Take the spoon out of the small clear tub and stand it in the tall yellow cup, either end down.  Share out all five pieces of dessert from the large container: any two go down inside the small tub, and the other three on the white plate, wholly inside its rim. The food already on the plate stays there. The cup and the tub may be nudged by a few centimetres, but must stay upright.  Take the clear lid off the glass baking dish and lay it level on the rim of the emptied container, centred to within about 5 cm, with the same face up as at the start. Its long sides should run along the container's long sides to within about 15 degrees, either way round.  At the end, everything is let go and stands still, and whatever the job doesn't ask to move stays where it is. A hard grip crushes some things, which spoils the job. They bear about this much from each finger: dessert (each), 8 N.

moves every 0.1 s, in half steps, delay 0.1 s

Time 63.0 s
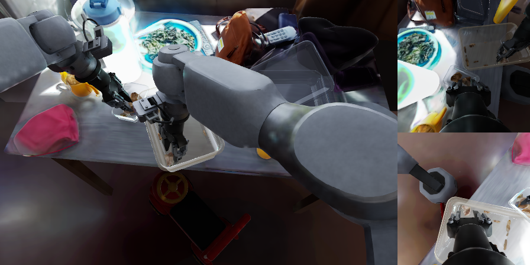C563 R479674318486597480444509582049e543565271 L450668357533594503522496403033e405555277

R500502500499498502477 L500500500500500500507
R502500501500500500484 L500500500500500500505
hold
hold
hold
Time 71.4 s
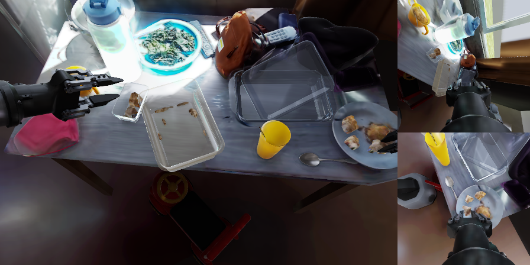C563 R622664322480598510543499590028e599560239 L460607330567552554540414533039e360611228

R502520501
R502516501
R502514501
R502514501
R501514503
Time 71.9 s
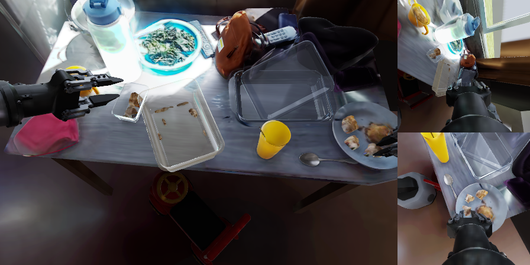C563 R622669322481598510543500590028e598563240 L460607330567552554540414533039e360611228

R501516503
R502512501
R502504501
hold
hold
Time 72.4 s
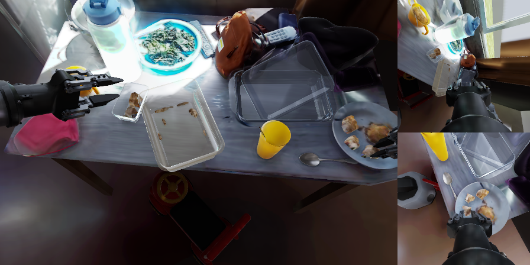C563 R622671322481598510543499590028e598564241 L460607330567552554540414533039e360611228

hold
R502500501501500498510
R502500501501500498510
R501500498500500500507
R503500497
R503500497
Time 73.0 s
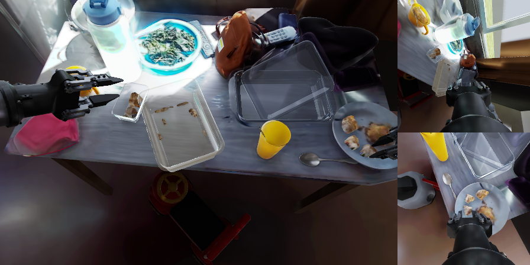C563 R622671322481598510543499590037e598564241 L460607330567552554540414533039e360611228

hold
hold
R503478499
R507454498
R506436500
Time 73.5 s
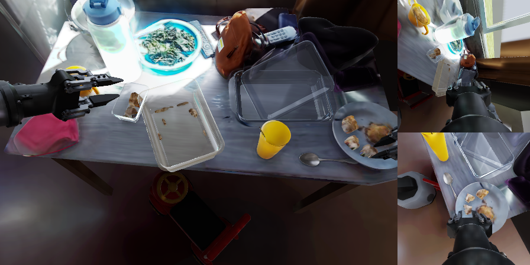C563 R623669322481598510543499590037e598563240 L460607330567552554540414533039e360611228

R499434502
R495460503
R497486501
R499502496
hold
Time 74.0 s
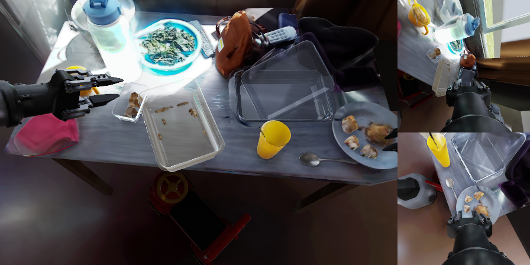C563 R623659322481598511543499590037e600556237 L460607330567552554540414533039e360611228

hold
hold
R484476512514496494540
R469448526530492486540
R445436535536488486537
R433448540533486487519
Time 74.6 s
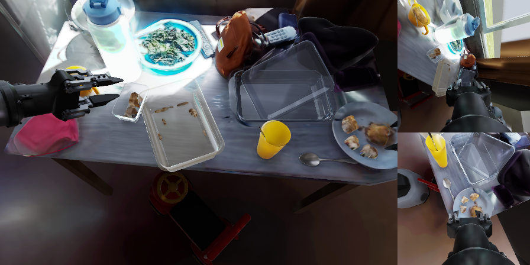C563 R622652326488596524541483590071e604549229 L460607330567552554540414533039e360611228

R434462542531486487508
R439470548531488487500
R455484530519492491500e514508477
R456492532519492491500e512516483
R451492549527492488500
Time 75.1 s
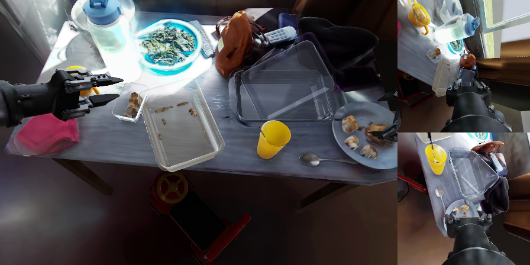C563 R610644337497588547529456585084e608545218 L460607330567552554540414533039e360611228

R452500531519494491500
R452506531518494489500
R453508544526494485500
R451510531518492489500
R454516532516494490500
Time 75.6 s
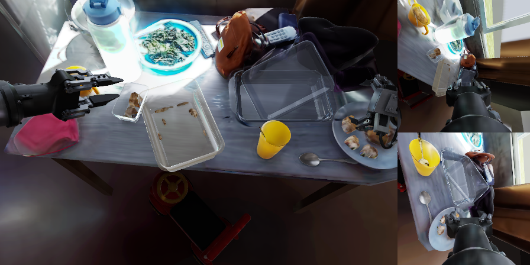C563 R600644347504576564519436575084e609547218 L460607330567552554540414533039e360611228

R456516547523494486500e495530528
R451522537519494487500e495532528
R468530528511496493500
R480526529508496496500
R492526527
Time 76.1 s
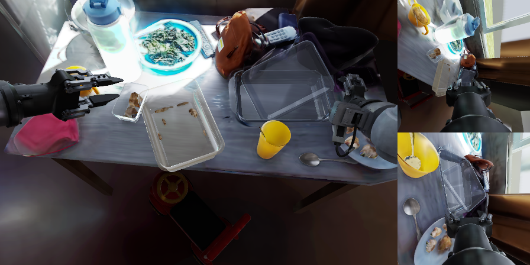C563 R591649357508565576509424564084e607553225 L460607330567552554540414533039e360611228

R495520522504500499500
R496514520
R498514514503500499500
R495508515
R496508513503500497500
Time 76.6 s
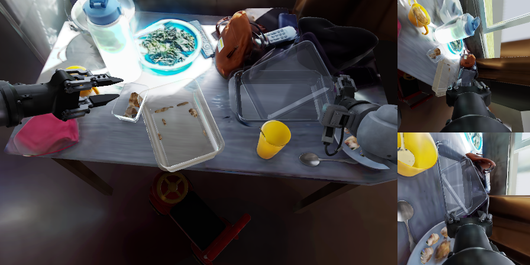C563 R590653360508563577508423563084e605556229 L460607330567552554540414533039e360611228

R498508514
R496510511
R497504510
R498502508
R499500504
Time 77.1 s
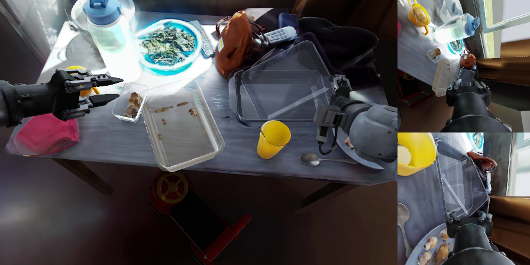C563 R590655362509562578507422562084e603557232 L460607330567552554540414533039e360611228

R499498504
R499498504
R499498504
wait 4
R500514519502500501500
R502526534
R505528531
R511520526
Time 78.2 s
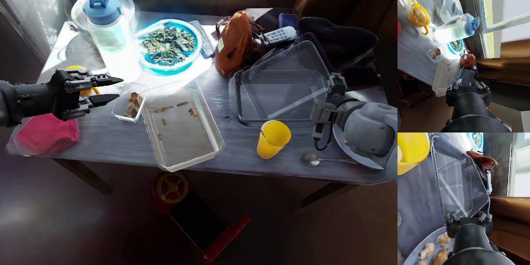C563 R589658367508562578507421561084e601559236 L460607330567552554540414533039e360611228

R509516524
R507514519
R505510512
R503508509
R503508511
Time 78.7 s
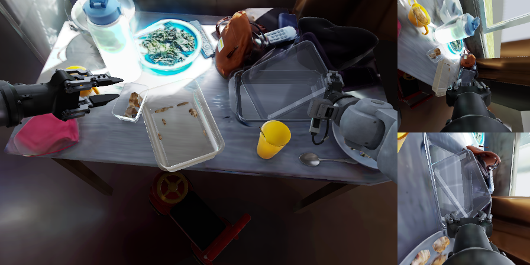C563 R590661371509562578507421561084e598563240 L460607330567552554540414533039e360611228

R502508513
R503510511
R503510509
R503506505
R503502503
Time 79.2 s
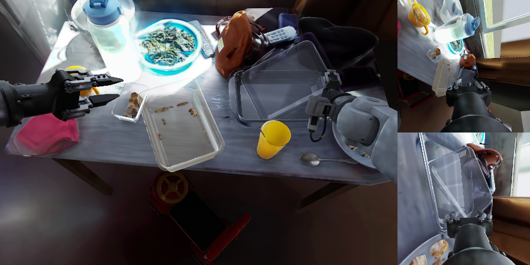C563 R590663374509561578507421561084e596564242 L460607330567552554540414533039e360611228

hold
hold
hold
hold
R496488492511498497494
R493476487522496496494
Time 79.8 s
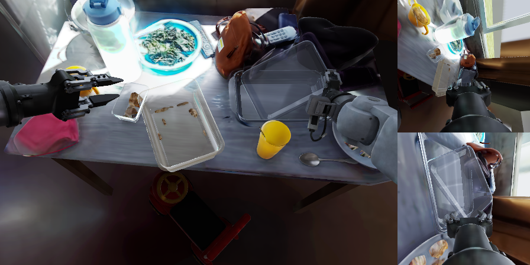C563 R591663375509560580507420560084e596565242 L460607330567552554540414533039e360611228

R490486486523492499488
R487496494523492499488
R490500499523492499488
R490502499523490499488
R495502503525492500488
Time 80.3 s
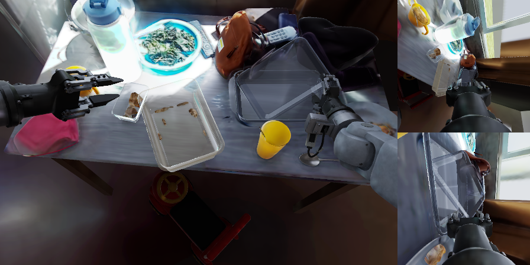C563 R587659374503538592501408538065e600570238 L460607330567552554540414533039e360611228

R501502504525494500488
R497496503525492500488
R491486503525492500488
R491486503519494500488
R489488503513494500488e499524496
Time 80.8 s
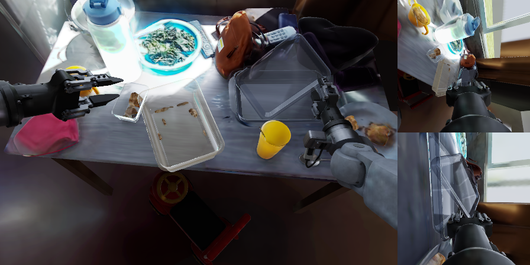C563 R587657375498519598500402519047e599578238 L460607330567552554540414533039e360611228

R492486499511496499488e502520494
R497488495513500500488
R497490495511500499488
R494492494508500501488
R493488496510500501488
